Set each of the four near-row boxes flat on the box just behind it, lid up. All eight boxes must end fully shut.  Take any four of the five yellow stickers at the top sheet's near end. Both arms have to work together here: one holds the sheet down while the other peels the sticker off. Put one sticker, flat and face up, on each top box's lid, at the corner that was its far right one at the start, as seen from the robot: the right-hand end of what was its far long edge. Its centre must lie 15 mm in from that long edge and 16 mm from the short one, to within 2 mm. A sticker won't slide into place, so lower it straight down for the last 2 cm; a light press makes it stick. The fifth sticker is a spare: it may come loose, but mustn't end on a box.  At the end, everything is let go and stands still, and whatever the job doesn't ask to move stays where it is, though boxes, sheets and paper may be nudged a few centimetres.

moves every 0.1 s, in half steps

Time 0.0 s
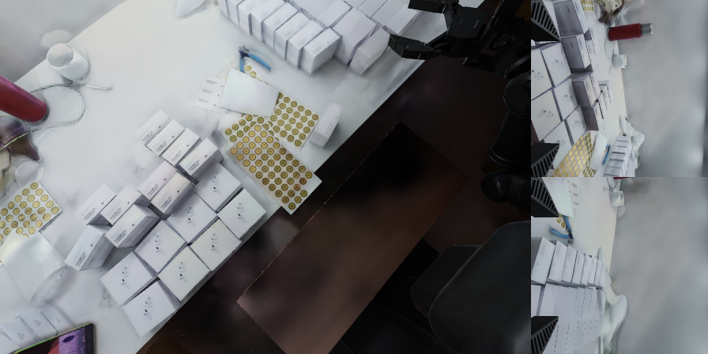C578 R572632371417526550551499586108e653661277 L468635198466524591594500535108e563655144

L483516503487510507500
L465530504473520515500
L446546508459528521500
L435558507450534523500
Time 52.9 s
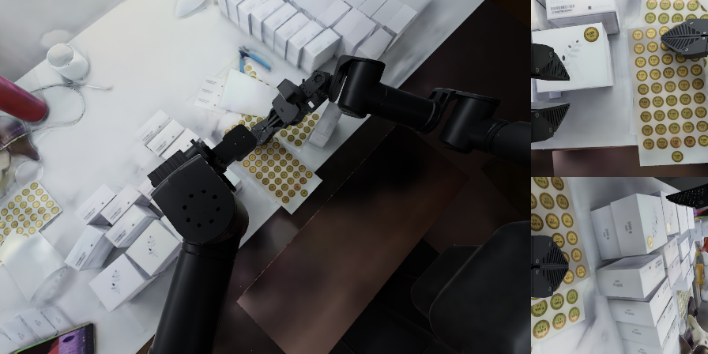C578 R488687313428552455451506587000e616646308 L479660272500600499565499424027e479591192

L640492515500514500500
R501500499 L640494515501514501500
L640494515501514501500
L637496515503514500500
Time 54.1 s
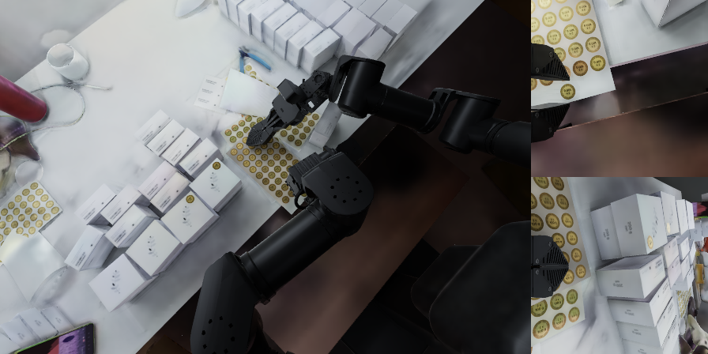C578 R488687313428552455451506587000e616646308 L528684277500600500552500415027e487609214

L499508501
L497498506
L496496504
L496496504
R500500500 L497496506
L497496506
L497498503
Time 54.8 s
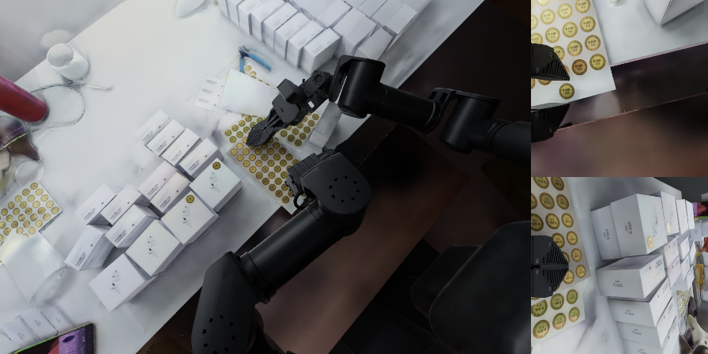C578 R488687313428552455451506587000e616646308 L528685277500600500552500415027e488610214

hold
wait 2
L501512501501500499500
L501528501503502497500
L501530496
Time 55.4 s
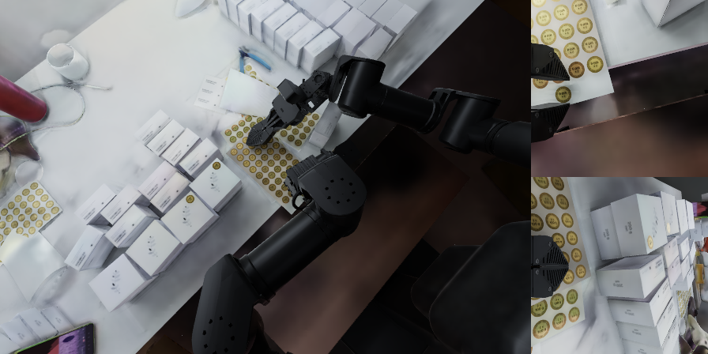C578 R488687313428552455451506587000e616646308 L528688278500600502551501414027e488611213

L500524494
R500498500 L500512497499498499493
L501508496499498499493
L500504497499500499495
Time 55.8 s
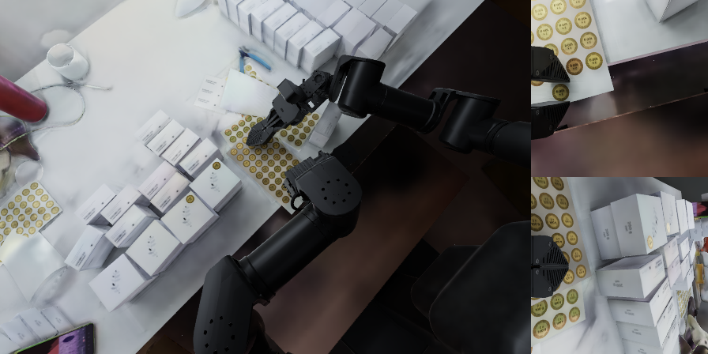C578 R488687313428552455451506587000e616646308 L528690277501600501552500414023e488613212

hold
hold
hold
L499502499499498501493
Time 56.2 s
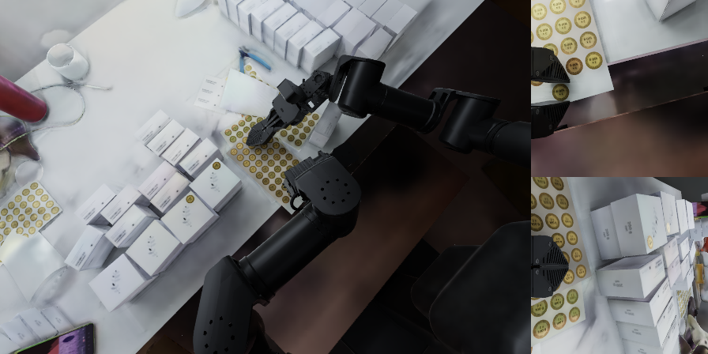C578 R488687313428552455451506587000e616646308 L528690277502600501551500414022e488613212

L499502499499498501493
L497502500500500500494
L497502500500500500495
L499502501500500500495
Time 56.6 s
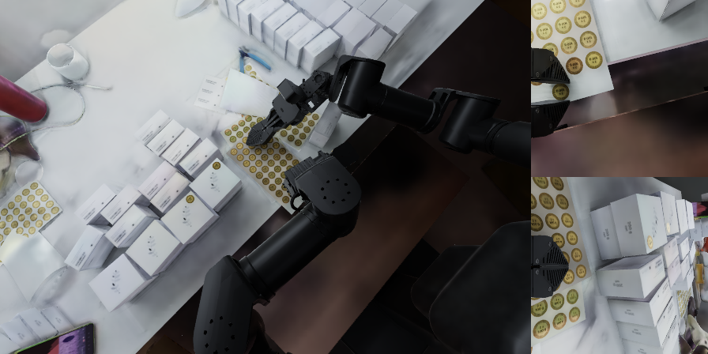C578 R488687313428552455451506587000e616646308 L528690277502600501551500414020e488613212

R500498500 L499502501501500501505
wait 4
L499496501
L499490501
L499472501
L499454501
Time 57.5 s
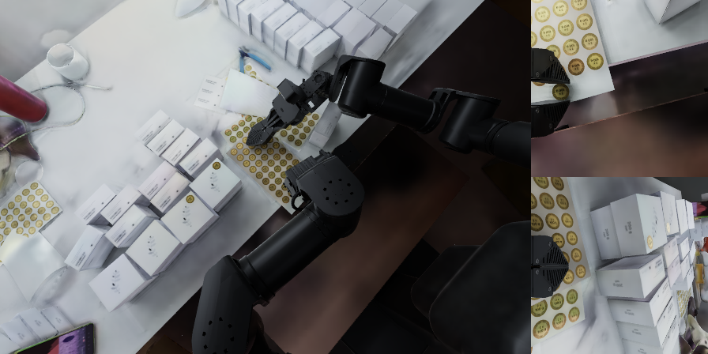C578 R488687313428552455451506587000e616646308 L528686277501600501552501414020e487610212

L499416501
L501386499
L477378500501498501500
L458384494501496501500
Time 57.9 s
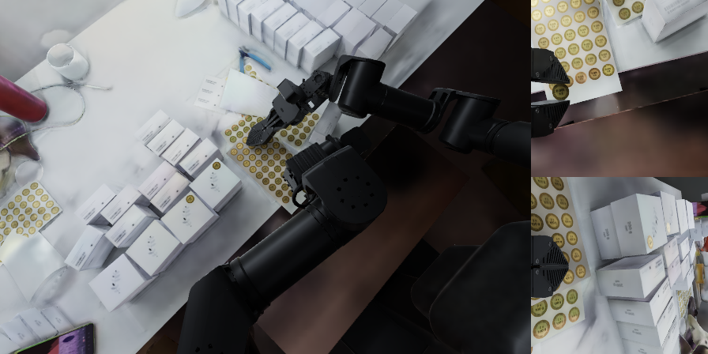C578 R488687313428552455451506587000e616646308 L526668276501600500552500415020e485599213

L413428482501490501500
R500498500 L377468471501488501500
R500500500 L362496461497484500500
L362502464497484500500
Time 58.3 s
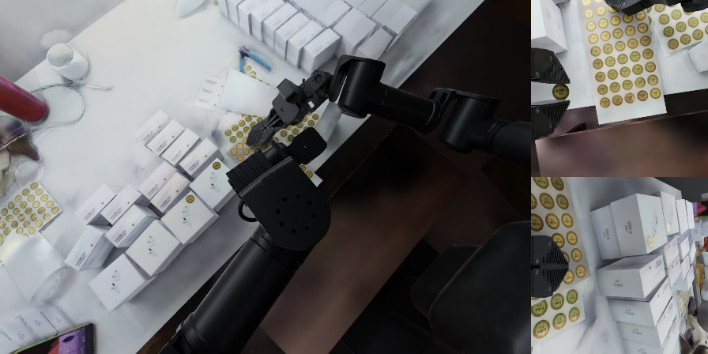C578 R488687313428552455451506587000e616646308 L500659271500600501560501420020e480591195

L361504462497484500500
L361504462500484500500
L362502461500484500500
L362502461497484500500
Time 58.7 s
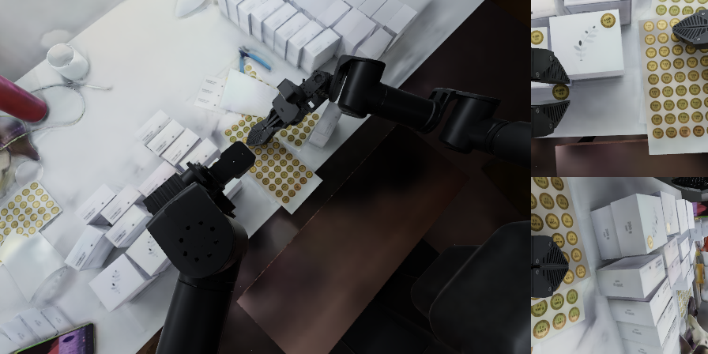C578 R488687313428552455451506587000e616646308 L471659263500600501568501426020e479591182

L361502462497484500500
L359504461500484500500
L365506461500484500500
L370508464497486500500
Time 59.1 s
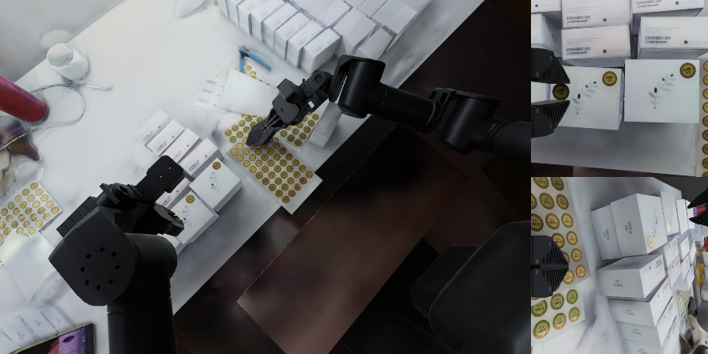C578 R488687313428552455451506587000e616646308 L446659257499600501574501433020e479591180

L407512473499492499500
R500500500 L437514481
L472512491
L496506499
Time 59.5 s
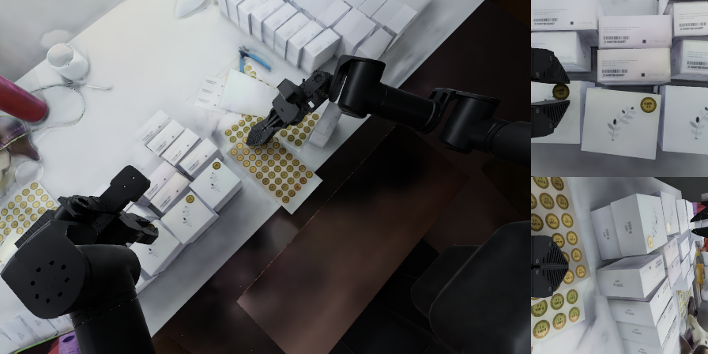C578 R488687313428552455451506587000e616646308 L431661252499600500577501436020e479592184

L506502503
R500500500 L506502503
L506502503
L506502503
L503500503
hold
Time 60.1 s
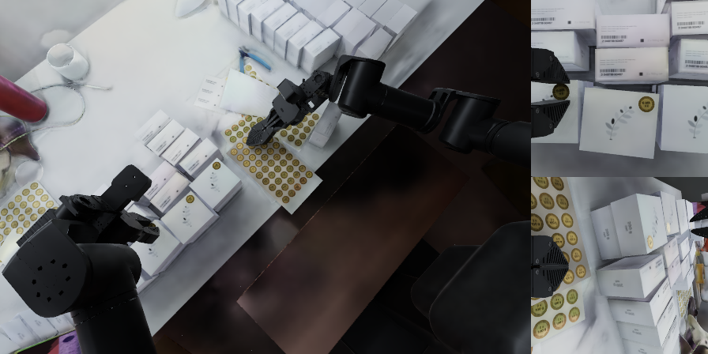C578 R488687313428552455451506587000e616646308 L431662253500600500576500435020e479592184

hold
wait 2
L497502497
L494506497
L494514497
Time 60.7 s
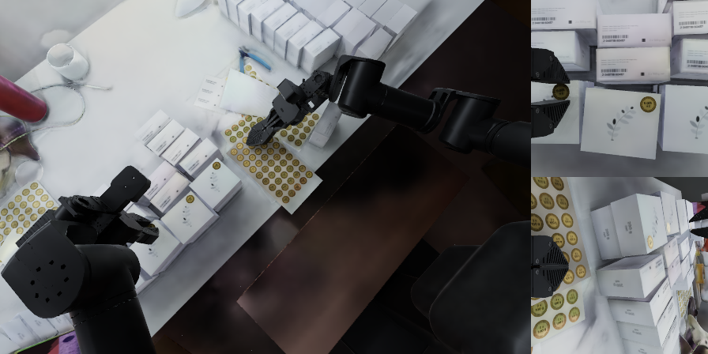C578 R488687313428552455451506587000e616646308 L431662252500600500576500435020e479592184

L499520499
L501522499
L500522500
L500518500
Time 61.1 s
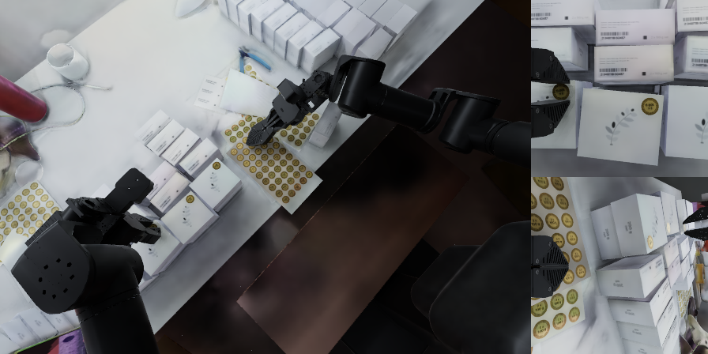C578 R488687313428552455451506587000e616646308 L431666253500600501576500435020e479594184

L500514500
L499510499
L500508500
L500506500
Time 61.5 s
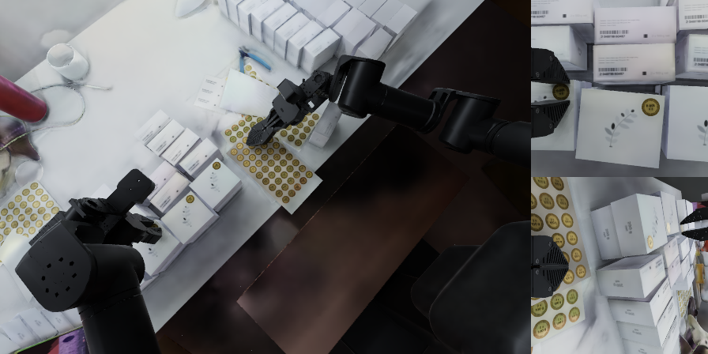C578 R488687313428552455451506587000e616646308 L431668253500600501576500435020e479594185

L501504499
L501504499
L501504499
L501504499
R500498500 L501504499
L500504497
L500504497
L501504499499500501514
L501504499497500500507
L501504499
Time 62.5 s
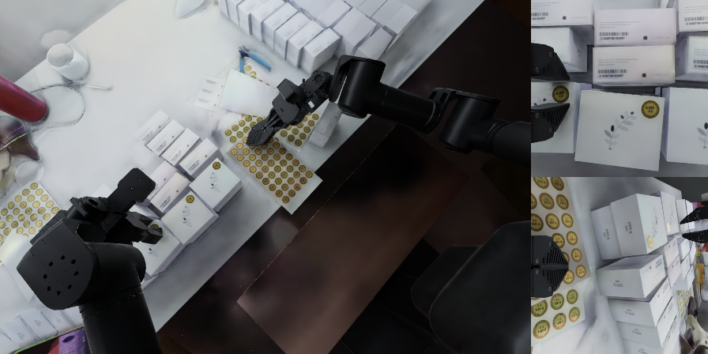C578 R488687313428552455451506587000e616646308 L430668253499600501576501436028e479594185

L501504496
L501504496
L501504496
L501482496
L504460496
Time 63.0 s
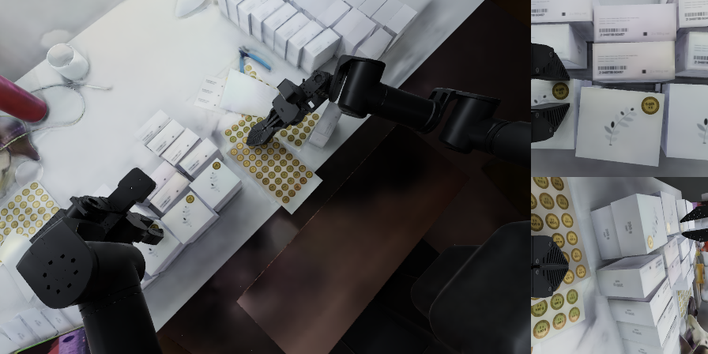C578 R488687313428552455451506587000e616646308 L431666252501600499576499435027e479594185

L544452516501504501500
L583456534503508503500
L615472547501514501500
L625484549501514501500
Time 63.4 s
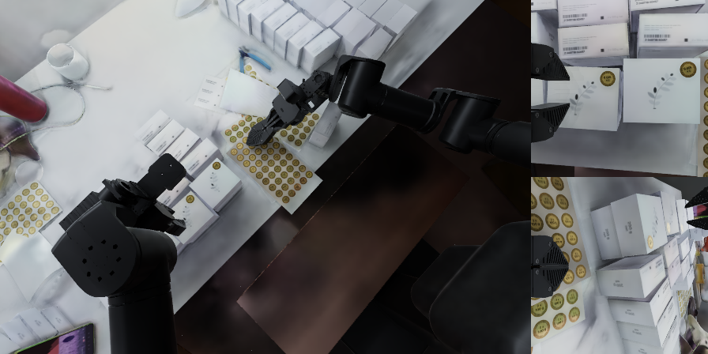C578 R488687313428552455451506587000e616646308 L449661259500600499573499432027e479591182

L628492546501514501500
L626492547503514500500
L629490550503514500500
L629492550501514501500
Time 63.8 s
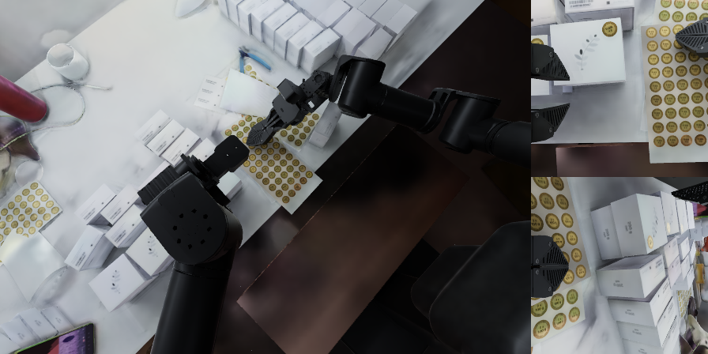C578 R488687313428552455451506587000e616646308 L476660268500600500567500426027e479591187

L629496547500514500500
R500498500 L628496546500514500500
R500498500 L629494547501514501500
R500498500 L629494547503514500500
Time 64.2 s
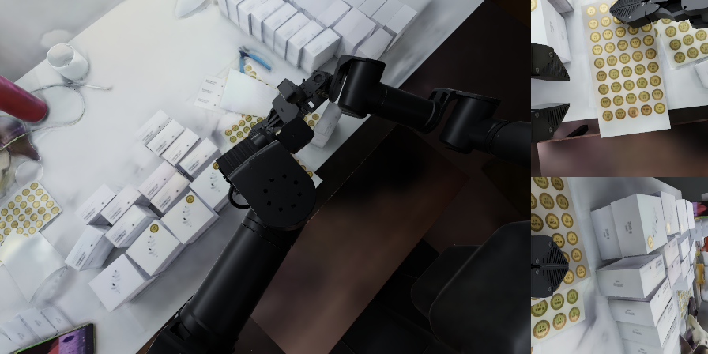C578 R488687313428552455451506587000e616646308 L502660277500600500560500420027e481591202

L626498547501514499500
L625502546500514500500
L596536536500510500500
L567568527500506500500
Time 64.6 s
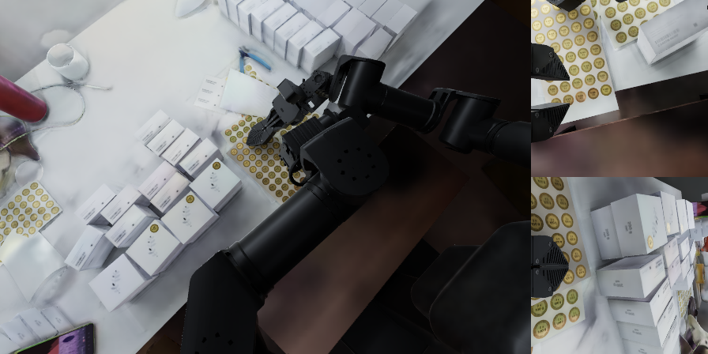C578 R488687313428552455451506587000e616646308 L524663285500600500553500415027e487594218

L530592510
L510598502
L500580497
L500560497
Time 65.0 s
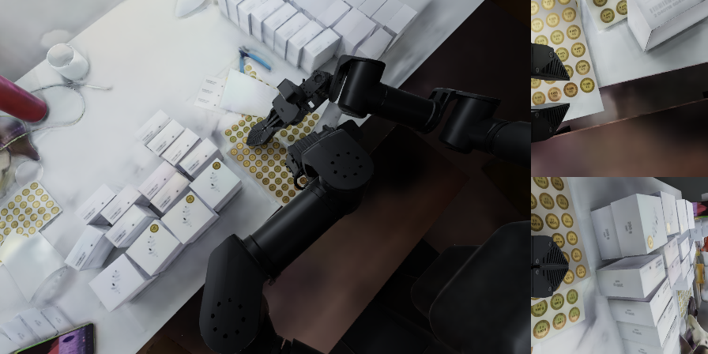C578 R488687313428552455451506587000e616646308 L528682286500600499552499415027e490607220

L497528503
L499508501
L497496506
L496496507
L496496507
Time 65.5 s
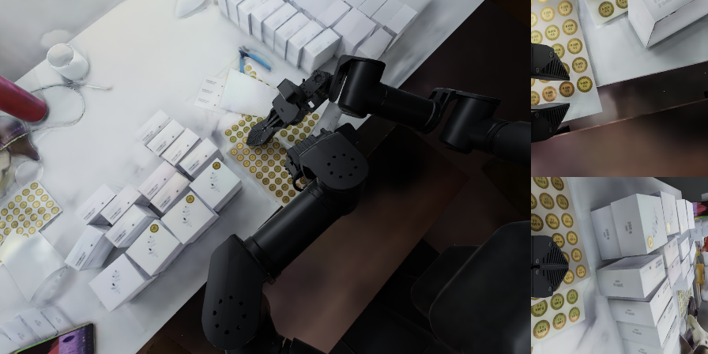C578 R488687313428552455451506587000e616646308 L528685285500600499553499415027e491609220

L497496506
L499496504
L499496504
hold
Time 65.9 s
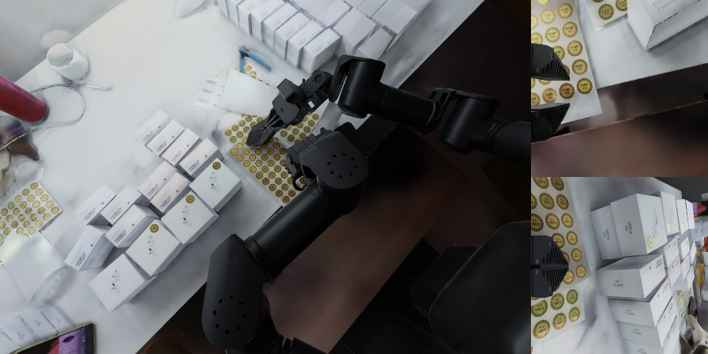C578 R488687313428552455451506587000e616646308 L527685286500600499553499415027e491609220

hold
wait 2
L500514500501502499500
L500528500503502497500
L500532494
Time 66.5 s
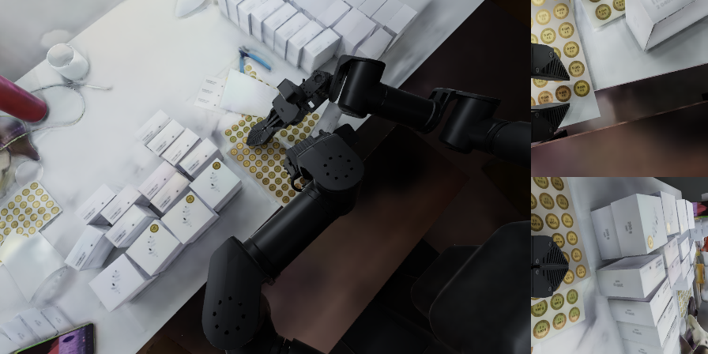C578 R488687313428552455451506587000e616646308 L527688287501600501552500414027e491610219

L501524496
L501512499500500500493
L500506497500500500493
L500504497500500500495
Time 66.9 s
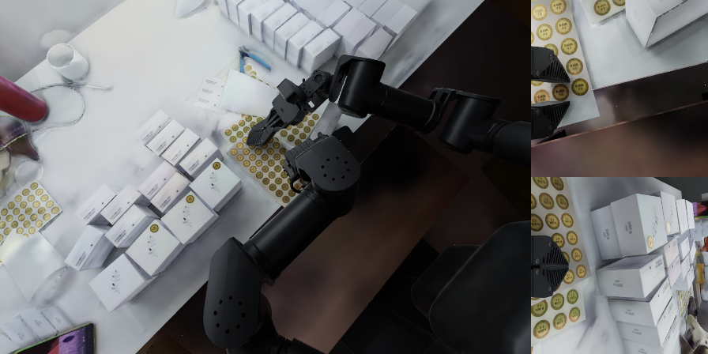C578 R488687313428552455451506587000e616645308 L528689286501600501552500414022e491612219

hold
hold
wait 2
L499502499500500500494
L499502499500500500494
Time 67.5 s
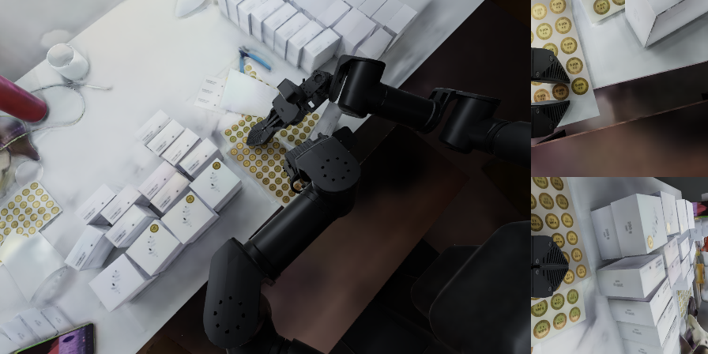C578 R488687313428552455451506587000e616645308 L528690286501600501551500414021e491612219

L499502499500498500495
R499498499 L499502499500498500505
hold
R499498499
R499496499
hold
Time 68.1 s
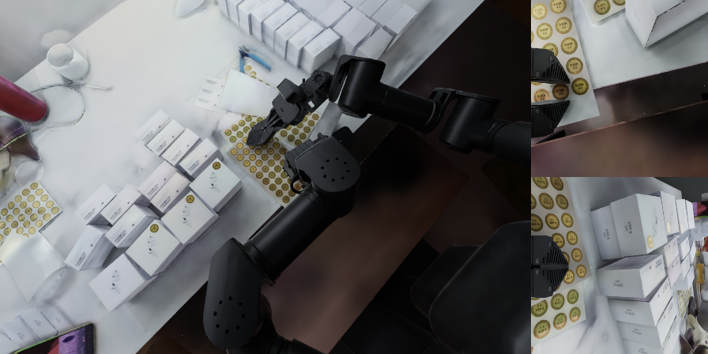C578 R488687313428552455451506587000e616645308 L528690286501600501552501414020e491612218

R499498499
hold
L499496499
L499490499
L500472500
L499456501
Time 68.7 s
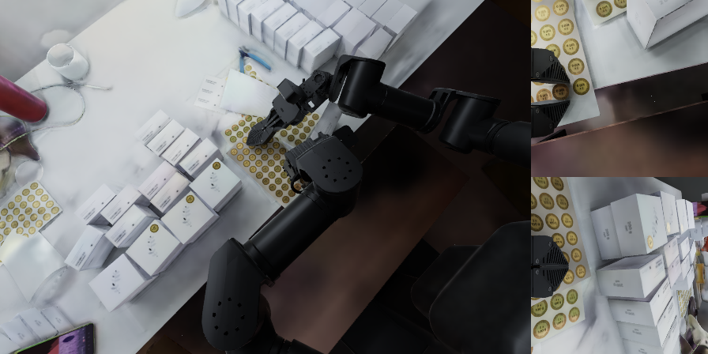C578 R488687313428553455451506587000e616645308 L528688286501600501552501415020e491611219

L499418501
Re505494511 L500388500
R500478500501500501514e510490519 L482374498
R504458504503500500507 L463380488
